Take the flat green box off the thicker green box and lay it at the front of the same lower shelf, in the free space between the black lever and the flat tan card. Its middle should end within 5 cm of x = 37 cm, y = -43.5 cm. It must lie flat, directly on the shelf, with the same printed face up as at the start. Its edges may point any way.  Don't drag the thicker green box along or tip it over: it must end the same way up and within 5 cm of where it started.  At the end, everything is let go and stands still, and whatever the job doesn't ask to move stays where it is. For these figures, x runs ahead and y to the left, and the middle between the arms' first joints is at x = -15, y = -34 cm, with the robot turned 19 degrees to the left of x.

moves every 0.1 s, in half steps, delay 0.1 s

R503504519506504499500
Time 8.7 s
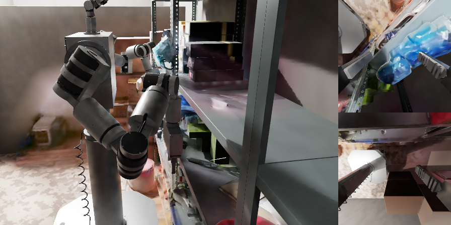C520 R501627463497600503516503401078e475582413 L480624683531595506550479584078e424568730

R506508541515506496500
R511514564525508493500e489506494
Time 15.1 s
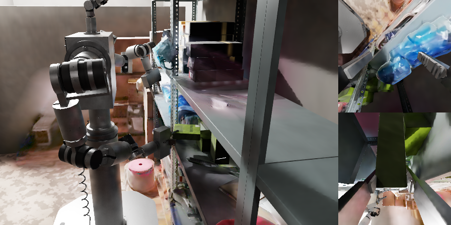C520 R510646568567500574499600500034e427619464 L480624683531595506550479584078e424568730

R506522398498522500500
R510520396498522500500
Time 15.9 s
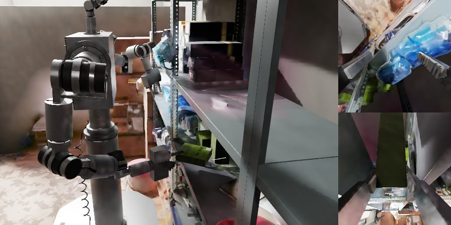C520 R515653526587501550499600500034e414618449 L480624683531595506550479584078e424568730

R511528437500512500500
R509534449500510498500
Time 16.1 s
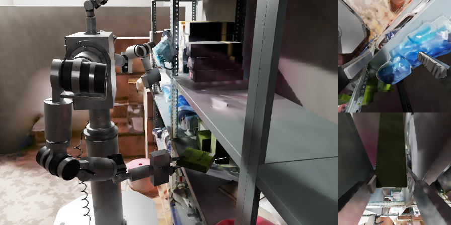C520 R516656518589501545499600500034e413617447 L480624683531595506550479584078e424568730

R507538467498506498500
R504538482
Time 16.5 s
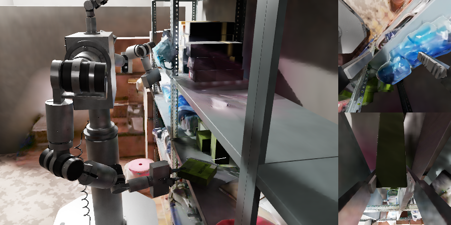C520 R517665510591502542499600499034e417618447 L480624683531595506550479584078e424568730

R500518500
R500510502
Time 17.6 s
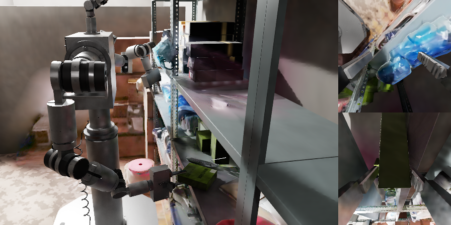C520 R517668510591501541500600499048e420619450 L480624683531595506550479584078e424568730

hold
hold
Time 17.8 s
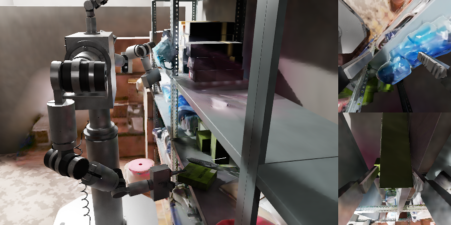C520 R517668510591501541500600500048e420619450 L480624683531595506550479584078e424568730

R488500496500500500518
R477500491500500500518
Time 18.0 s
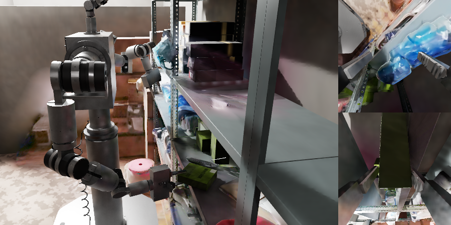C520 R517668510591500541500600500054e420619450 L480624683531595506550479584078e424568730

R454500480500500500516
R435500471500500500512
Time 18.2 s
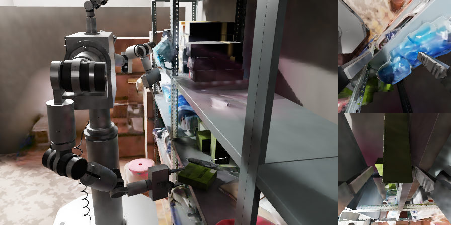C520 R514668509591500541500600500070e418618448 L480624683531595506550479584078e424568730

R434498469
R439496471
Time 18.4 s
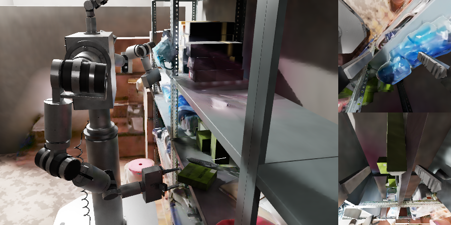C520 R507667506591500541500600500077e413617445 L480624683531595506550479584078e424568730

R466498485
R490500497
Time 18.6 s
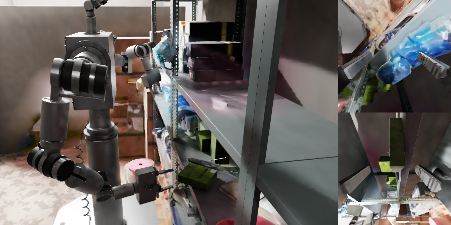C520 R502667504591500541500600500077e409616443 L480624683531595506550479584078e424568730

hold
hold
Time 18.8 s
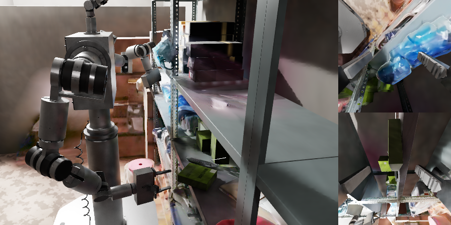C520 R500668503591501541499600500077e408615443 L480624683531595506550479584078e424568730

hold
hold
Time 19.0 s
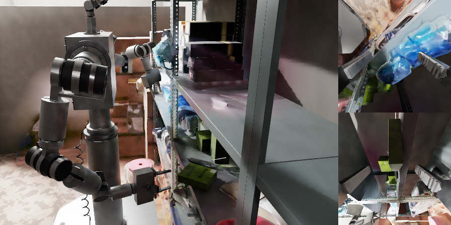C520 R500668503591501541499600500077e408615443 L480624683531595506550479584078e424568730

hold
hold
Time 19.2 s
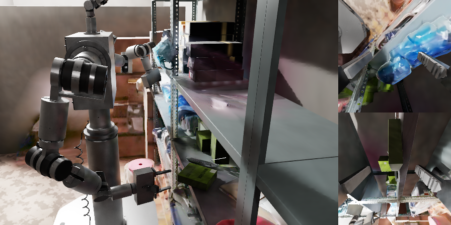C520 R500668503591501541499600500077e408615443 L480624683531595506550479584078e424568730

hold
hold
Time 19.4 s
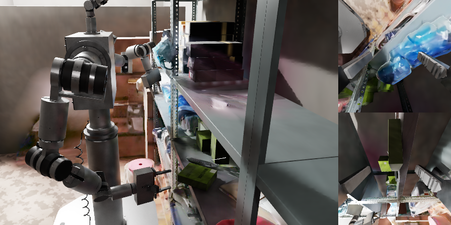C520 R500668503591501541499600500077e408615443 L480624683531595506550479584078e424568730

hold
hold
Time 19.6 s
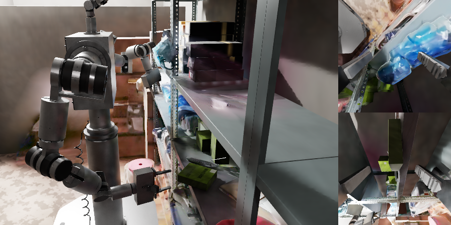C520 R500668503591501541499600500077e408615443 L480624683531595506550479584078e424568730

hold
hold
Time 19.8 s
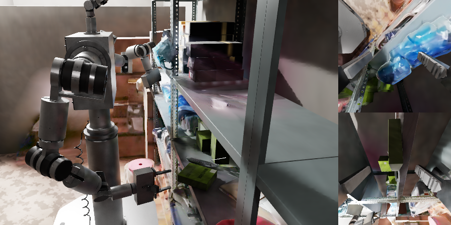C520 R500668503591501541499600500077e408615443 L480624683531595506550479584078e424568730

done
